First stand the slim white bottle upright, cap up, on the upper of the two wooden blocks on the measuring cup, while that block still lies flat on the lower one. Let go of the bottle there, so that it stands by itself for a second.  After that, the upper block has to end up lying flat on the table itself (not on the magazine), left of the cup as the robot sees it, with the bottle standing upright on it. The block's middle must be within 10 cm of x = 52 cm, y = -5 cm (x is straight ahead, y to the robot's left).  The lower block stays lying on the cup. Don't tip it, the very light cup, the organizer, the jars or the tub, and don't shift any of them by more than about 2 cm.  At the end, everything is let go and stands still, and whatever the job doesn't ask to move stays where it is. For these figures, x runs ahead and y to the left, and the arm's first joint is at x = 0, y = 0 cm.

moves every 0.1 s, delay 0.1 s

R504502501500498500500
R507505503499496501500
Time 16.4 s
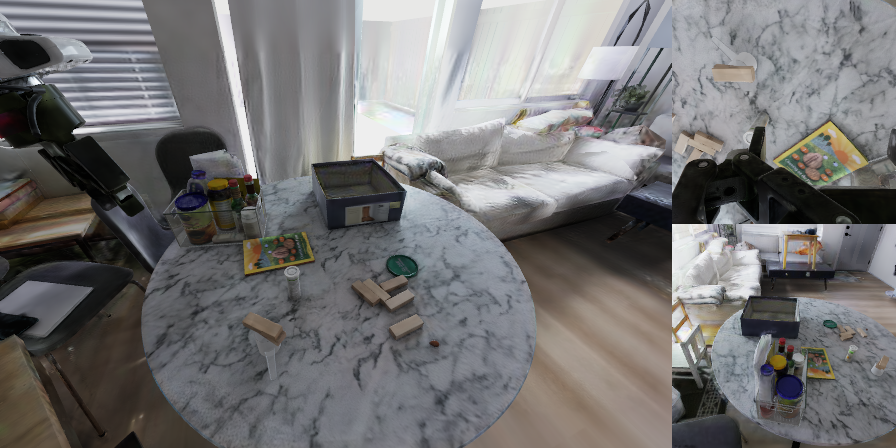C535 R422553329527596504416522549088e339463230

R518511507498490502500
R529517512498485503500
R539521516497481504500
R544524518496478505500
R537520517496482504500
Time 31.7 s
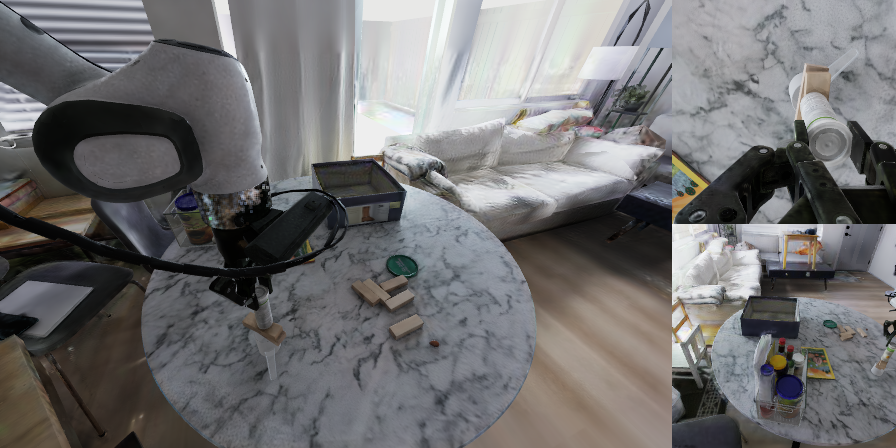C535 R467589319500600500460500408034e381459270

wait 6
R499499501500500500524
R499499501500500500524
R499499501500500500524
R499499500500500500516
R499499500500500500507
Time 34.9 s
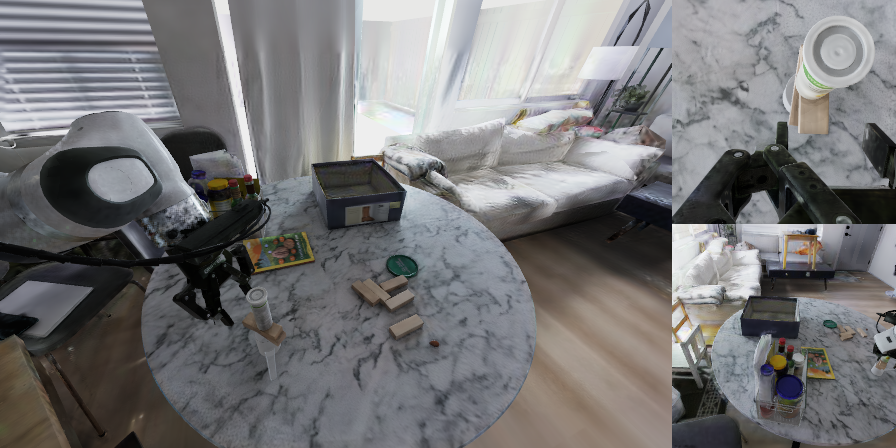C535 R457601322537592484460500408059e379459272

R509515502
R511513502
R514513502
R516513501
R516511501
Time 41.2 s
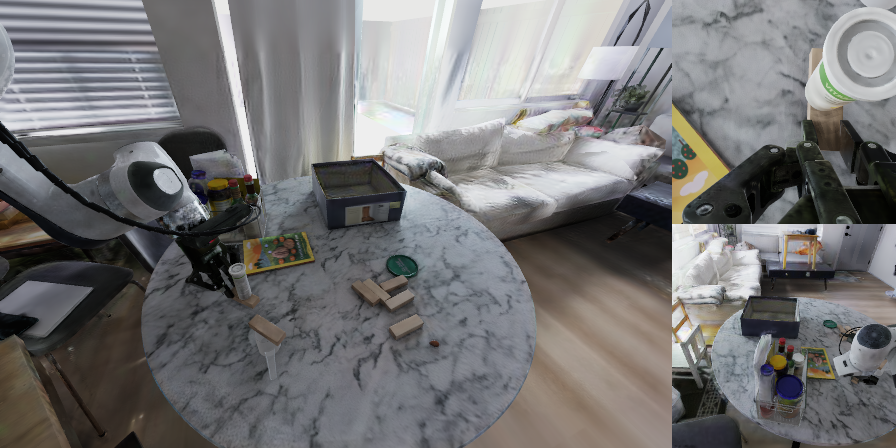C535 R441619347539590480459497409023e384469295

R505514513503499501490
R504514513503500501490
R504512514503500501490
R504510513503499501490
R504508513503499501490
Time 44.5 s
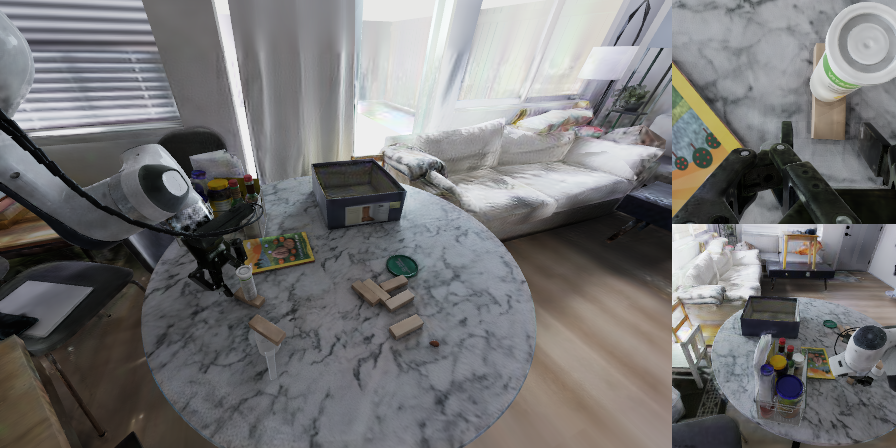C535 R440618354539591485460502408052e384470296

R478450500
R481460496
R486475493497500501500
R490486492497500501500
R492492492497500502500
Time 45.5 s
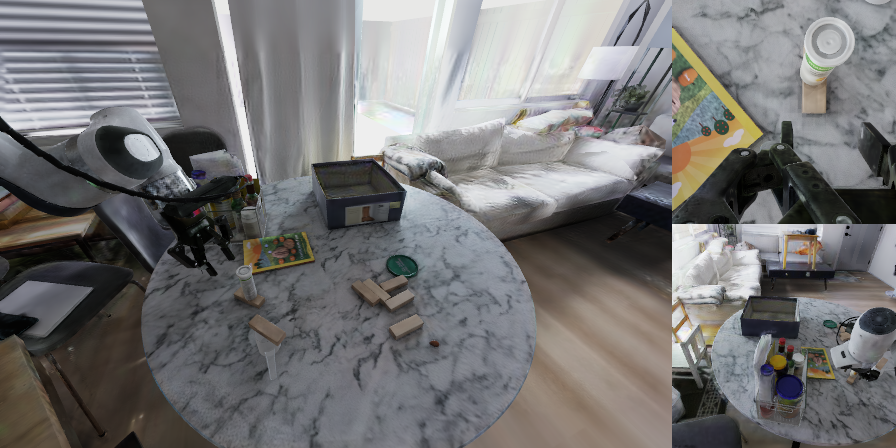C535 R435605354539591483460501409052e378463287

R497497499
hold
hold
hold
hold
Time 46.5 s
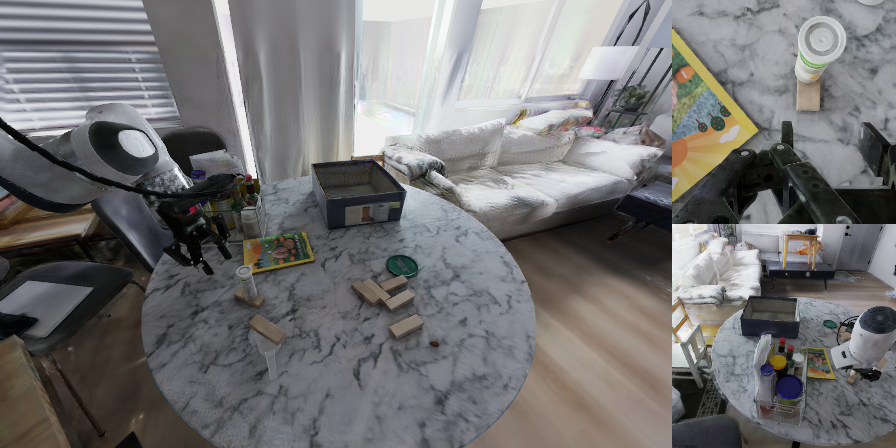C535 R434604354539591483460500408052e377463286

hold
hold
hold
hold
hold
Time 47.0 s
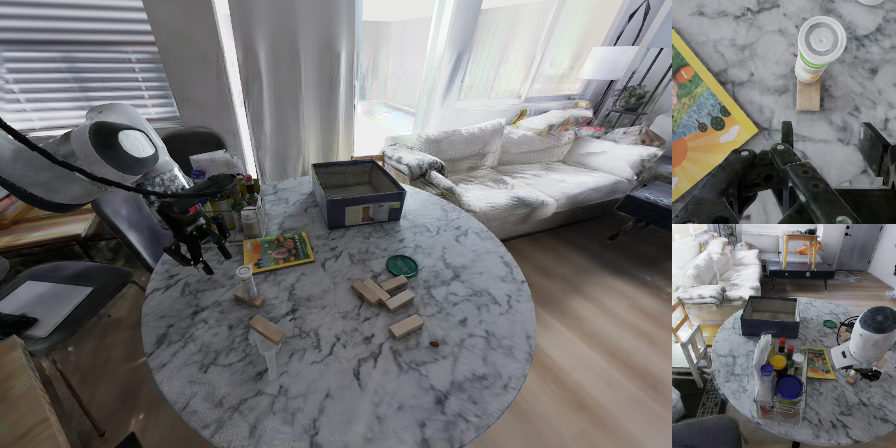C535 R434604354539591483460500408052e377463286

done
